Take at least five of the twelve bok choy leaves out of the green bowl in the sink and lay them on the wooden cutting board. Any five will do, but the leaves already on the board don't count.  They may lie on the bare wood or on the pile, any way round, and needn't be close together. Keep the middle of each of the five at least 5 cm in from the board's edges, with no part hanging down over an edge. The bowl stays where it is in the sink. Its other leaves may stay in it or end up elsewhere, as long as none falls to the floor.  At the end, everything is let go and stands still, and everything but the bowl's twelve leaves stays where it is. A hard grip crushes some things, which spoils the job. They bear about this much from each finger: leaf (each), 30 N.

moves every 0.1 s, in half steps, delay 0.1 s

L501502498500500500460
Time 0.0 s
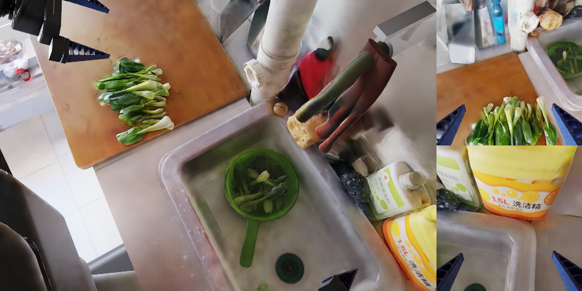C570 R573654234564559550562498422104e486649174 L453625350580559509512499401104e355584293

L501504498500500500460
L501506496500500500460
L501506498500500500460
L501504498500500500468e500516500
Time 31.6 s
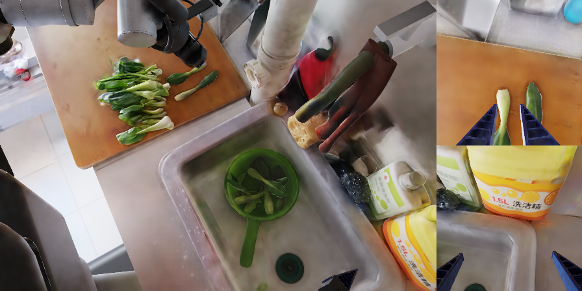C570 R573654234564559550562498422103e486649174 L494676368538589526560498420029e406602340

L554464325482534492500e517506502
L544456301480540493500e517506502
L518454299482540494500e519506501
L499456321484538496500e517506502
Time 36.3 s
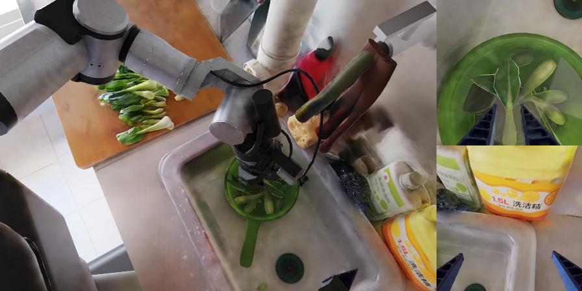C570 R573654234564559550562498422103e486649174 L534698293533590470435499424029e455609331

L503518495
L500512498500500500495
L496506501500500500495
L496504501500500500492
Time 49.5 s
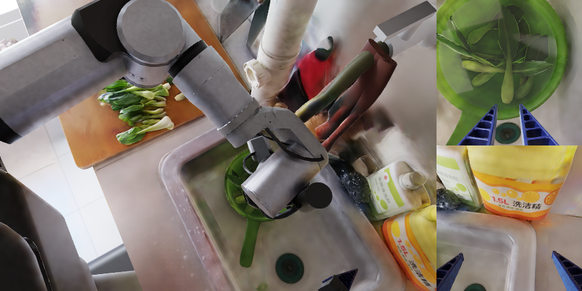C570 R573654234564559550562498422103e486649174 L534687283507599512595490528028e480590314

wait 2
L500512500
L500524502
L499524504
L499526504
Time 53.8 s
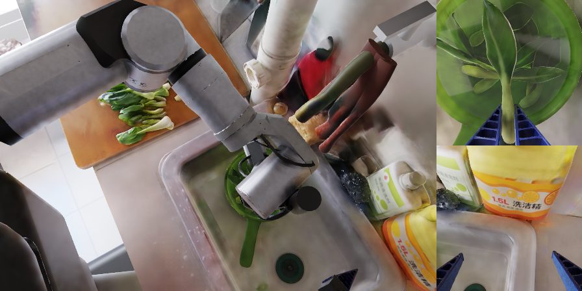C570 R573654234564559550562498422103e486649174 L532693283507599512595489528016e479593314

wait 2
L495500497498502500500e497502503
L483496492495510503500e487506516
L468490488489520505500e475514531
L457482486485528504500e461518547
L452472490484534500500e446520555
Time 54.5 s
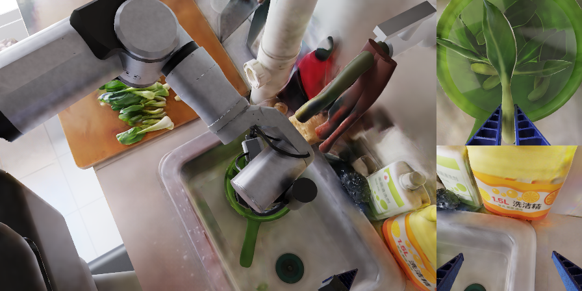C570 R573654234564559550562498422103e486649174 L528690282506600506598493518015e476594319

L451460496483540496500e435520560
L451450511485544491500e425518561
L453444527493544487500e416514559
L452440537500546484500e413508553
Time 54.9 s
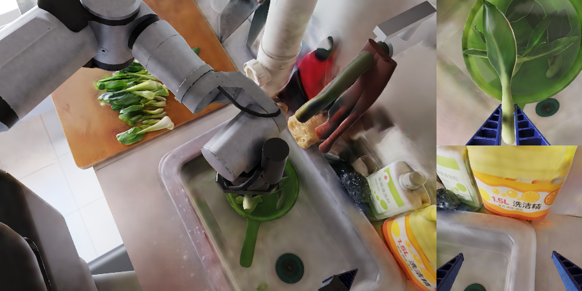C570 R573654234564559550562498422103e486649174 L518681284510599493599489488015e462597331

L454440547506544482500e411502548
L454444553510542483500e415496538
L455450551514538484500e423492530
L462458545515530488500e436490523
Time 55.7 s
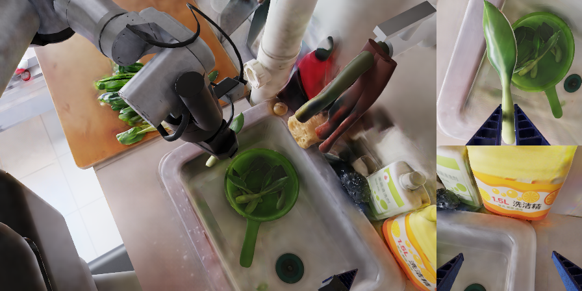C570 R573654234564559550562498422103e486649174 L504663301525597499578479442015e436595343

hold
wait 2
L497504503e494500501
L496510516e486498503
L491518531499502502500e477496506
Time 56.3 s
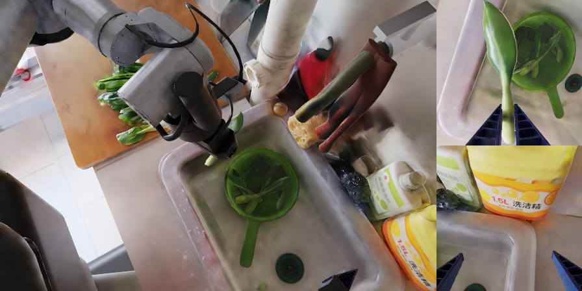C570 R573654234564559550562498422103e486649174 L504663301525597499578479441015e435595343

L488528549497502505500e469494506
L483534564498500507500e462490506
L475538581500500506500e456486507
L469540595501500504500e450482507
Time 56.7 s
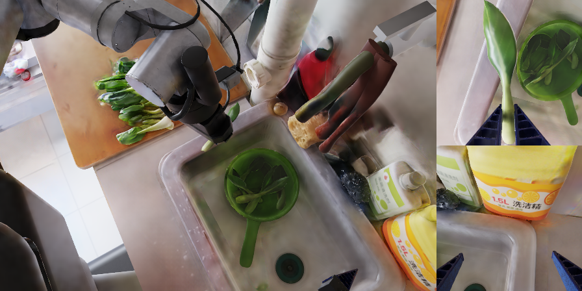C570 R573654234564559550562498422103e486649174 L501668312523597497577480439015e428593344

L460542607503500503500e448480505
L452538618505500503500e449476503
L446534626509500502500e451472500
L441526631513502501500e454470499
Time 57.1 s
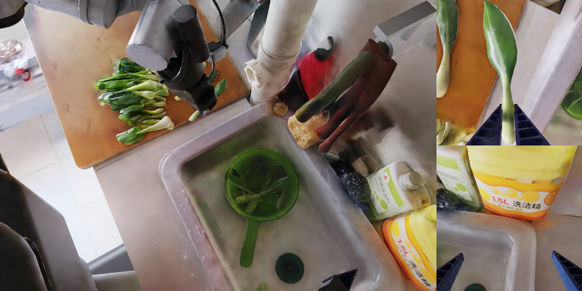C570 R573654234564559550562498422103e486649174 L493676335521598500575483436015e418588345

L433520631515502502500e460470496
L430512630517500502500e464468495
L431504619517502502500e470470495
L434498606516502504500e476474494
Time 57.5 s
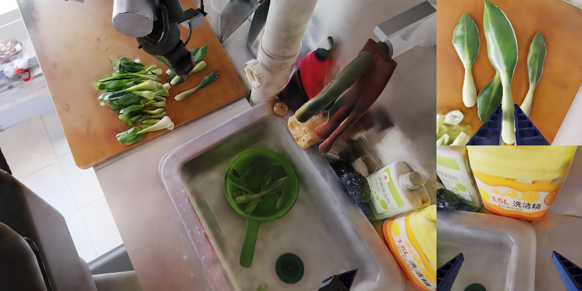C570 R573654234564559550562498422103e486649174 L480679362521597510573491432015e409582344

L442494589514502505500e482478494
L457494567511502503500e486482495
L473496538507500502500e491488498
L487500514e496496499
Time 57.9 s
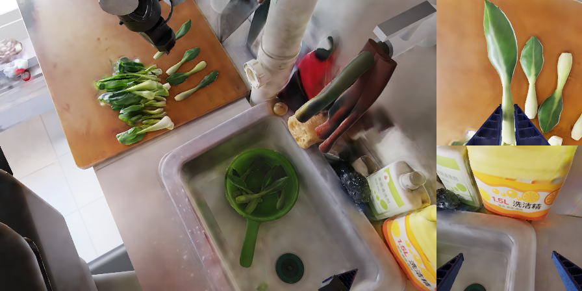C570 R573654234564559550562498422103e486649174 L470678378519596519571500430015e406577343

L497500503
hold
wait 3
L500512500
L500522500
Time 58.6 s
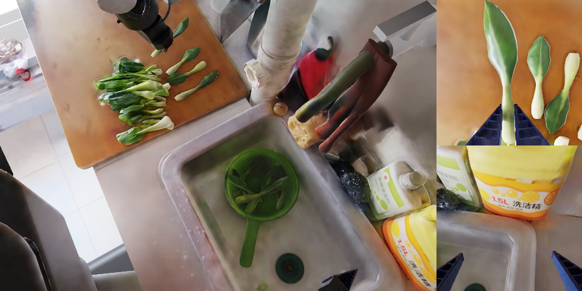C570 R573654234564559550562498422103e486649174 L469678379519596520571500430015e406577343

L500518498
L498514499
L500518500
L498516499
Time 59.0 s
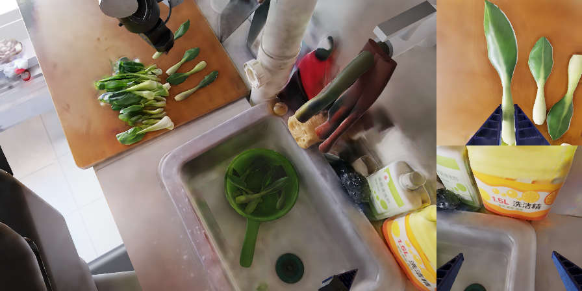C570 R573654234564559550562498422103e486649174 L469681380519596520571500430015e406579344

L498514499
L500514498
L499512496500500500514
L498506499500500500512
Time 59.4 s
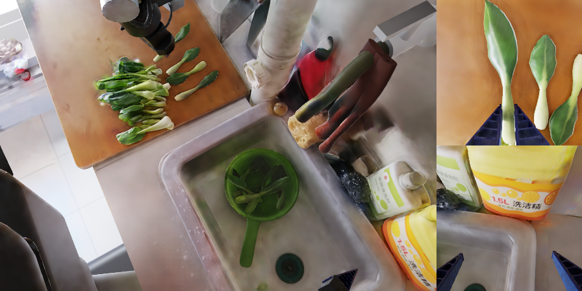C570 R573654234564559550562498422103e486649174 L469684379519596520571500430018e407581344

L498502499500500500507
hold
hold
hold
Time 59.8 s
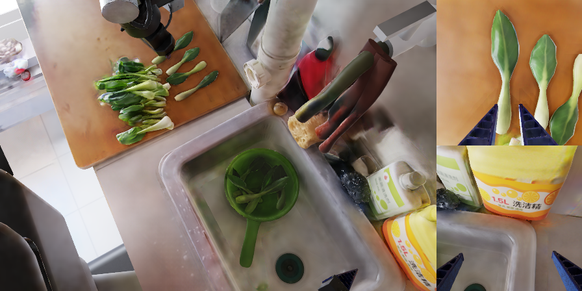C570 R573654234564559550562498422103e486649174 L469684379519596520571500430027e406581344

L500490500
L500476500
L500474500
L504474501
L504472499
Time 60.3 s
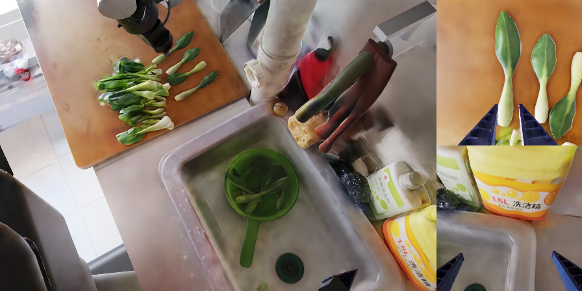C570 R573654234564559550562498422103e486649174 L468681379518596520572500430027e406578343

L506474500
L506486500
L504496499
L504498499
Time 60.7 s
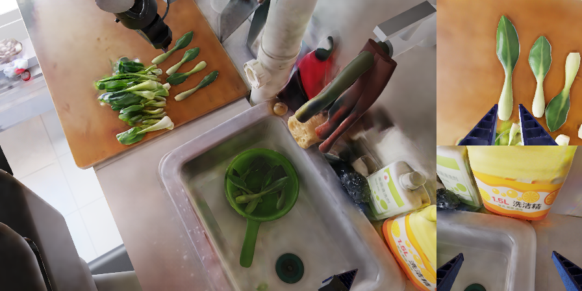C570 R573654234564559550562498422103e486649174 L468677379519596520572500430027e405576343

L504498501
L504498501
L504498501
L502498500
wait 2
L511502485498502499500e502502501
L536506447493508498500e511510503
L568510394489516499500e524522506
L592506350487526499500e537530509
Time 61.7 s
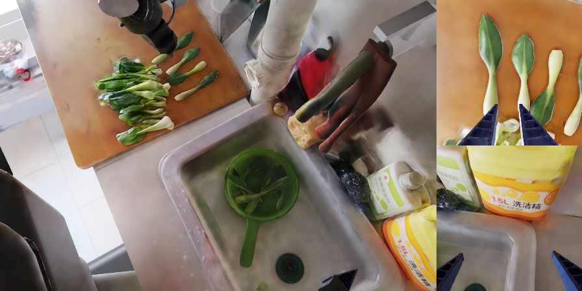C570 R573654234564559550562498422103e486649174 L474678372520597516569498428027e407578344

L603492321489534497500e550530510
L598476310492538494500e560526507
L585462309498540490500e565522504
L568452322503540489500e570514500
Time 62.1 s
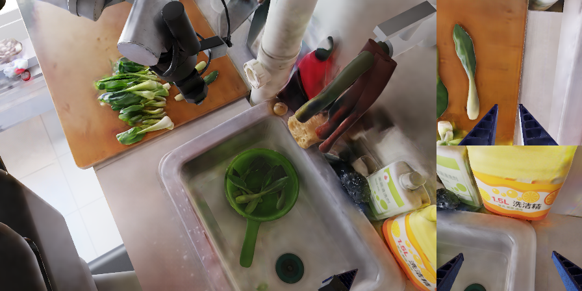C570 R573654234564559550562498422103e486649174 L494675336526597505550491414027e418583345

L550446341507538488500e572508498
L533450370509532487500e563502496
L519460404507526488500e548498494
L508476444504516493500e528496497
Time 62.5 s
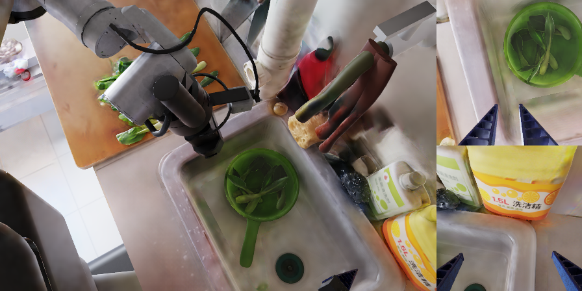C570 R573654234564559550562498422103e486649174 L503665306535594503527492404027e431585345

L501492479501506498500e510498499
L499500494
hold
hold
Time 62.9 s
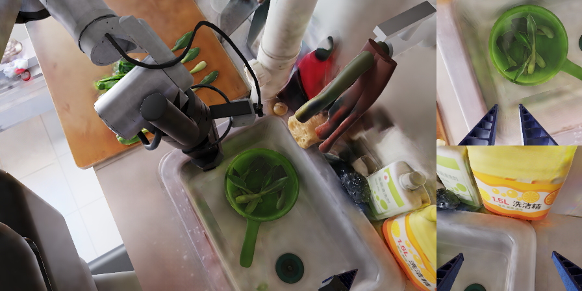C570 R573654234564559550562498422103e486649174 L504662301537593502522493403027e435586344

hold
L509512496498496500500e512508497
L537538482498490499500e545528489
L567570464499486496500e580550473
L578594449501488496500e602558455
L573596446505490495500e603554443
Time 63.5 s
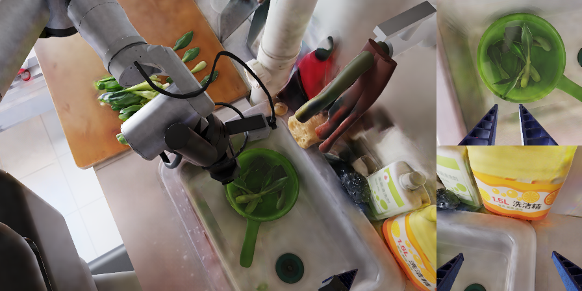C570 R573654234564559550562498422103e486649174 L514673295539592504530491405027e446592340

L558580454509494496500e586542443
L536552470509498496500e555526459
L514520490e522508482
L502504501
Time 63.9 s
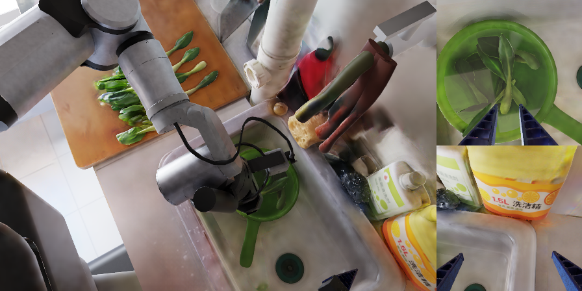C570 R573654234564559550562498422103e486649174 L524687287543590510533495406027e461600331

hold
hold
hold
L507512502
L511522503
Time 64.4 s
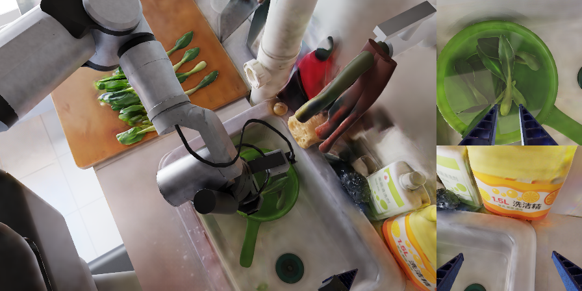C570 R573654234564559550562498422103e486649174 L525687287543590510533495406027e461600330

L509524504498498500500
L507526504
L509528504
L511528501
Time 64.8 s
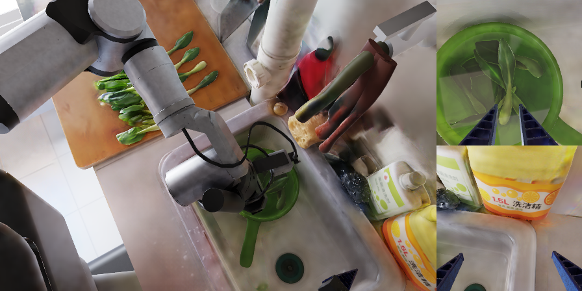C570 R573654234564559550562498422103e486649174 L528691287543590510534494406027e462602329

L509526502
L509526502
L509528504
L509528504
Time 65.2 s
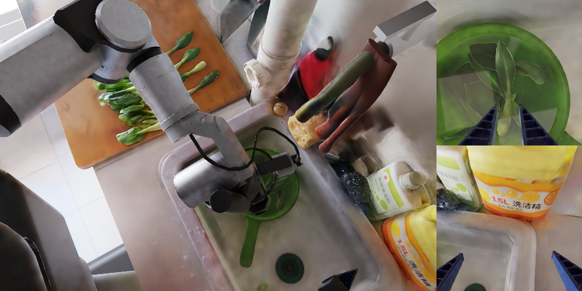C570 R573654234564559550562498422103e486649174 L530696288543590510534494406027e463605327

L507526504
L507526502
L509526502
L507524502
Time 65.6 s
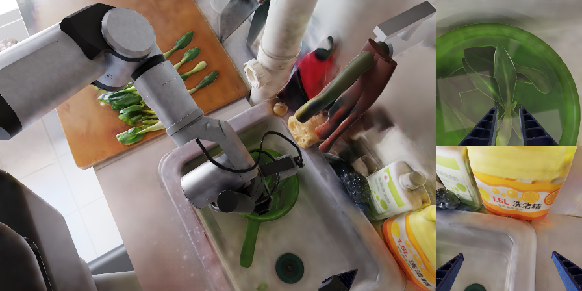C570 R573654234564559550562498422103e486649174 L533701288543590510534494406027e464608325

L505522505
L502514501500500500495
L498506500500500500495
L498502499500500500492
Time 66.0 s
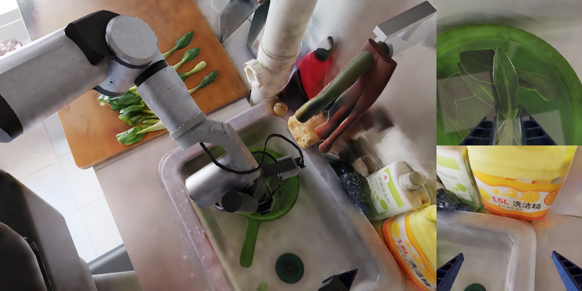C570 R573654234564559550562498422103e486649174 L534704289543590510534494406024e465609324

L498502499498500500492
L498502499499500502492
L498502499500500502493
L500500502500500500494
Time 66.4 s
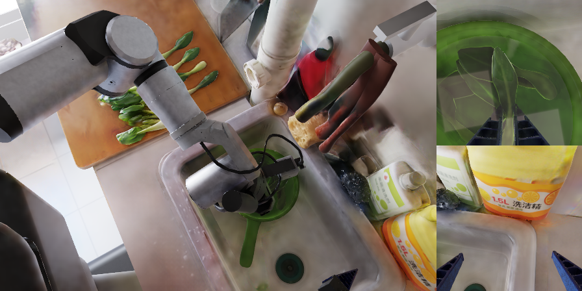C570 R573654234564559550562498422103e486649174 L533705289542590510534494406014e465609324

L500500500500500500495
L500500500500500500495
L500500500500500500495
L502490501500500500506
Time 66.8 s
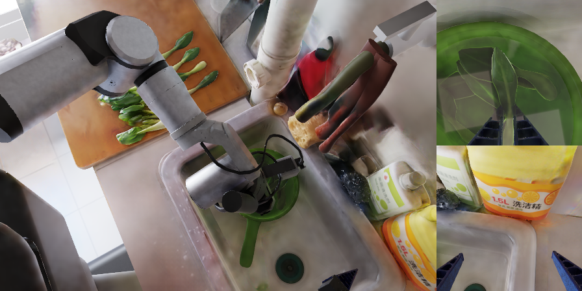C570 R573654234564559550562498422103e486649174 L534705289543590510534494406013e465609324

L505478503
L505470503
L500468500
L497468497
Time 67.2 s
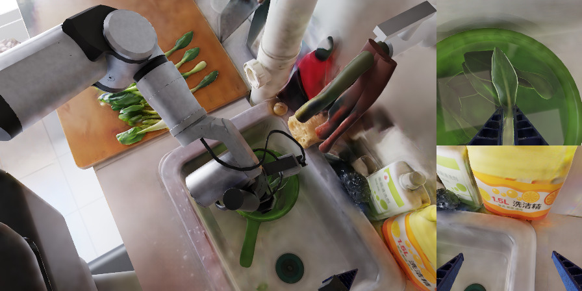C570 R573654234564559550562498422103e486649174 L533701289542590510534494406013e465607325

L500474498
L500476498
L496472499
L498468499
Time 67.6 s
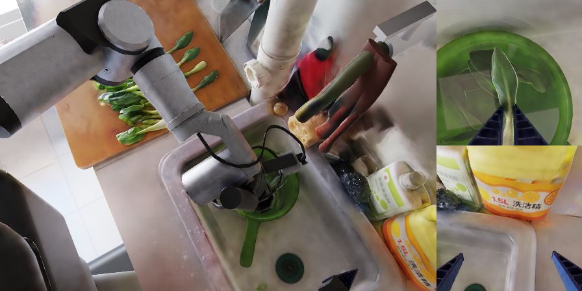C570 R573654234564559550562498422103e486649174 L532696289542590510534494406013e464604326

L498472499
L498472499
L498470499
L500474500
